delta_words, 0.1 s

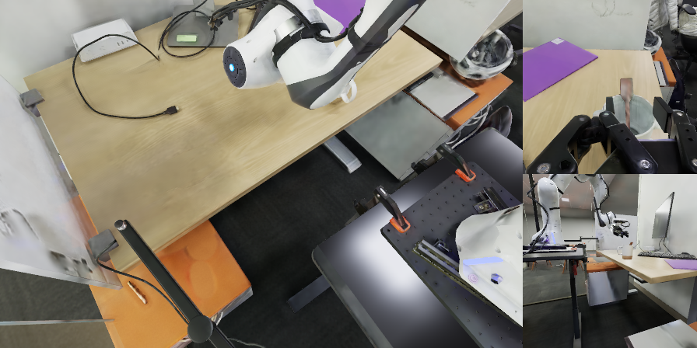R 188 490 590, 68 40 62, 66 3 -75, 48. Camera 676, 1 89 45, 100 -1 0

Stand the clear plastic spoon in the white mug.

R left 5 up 9 near 14 tipnear 2 cw 1 tipright 1
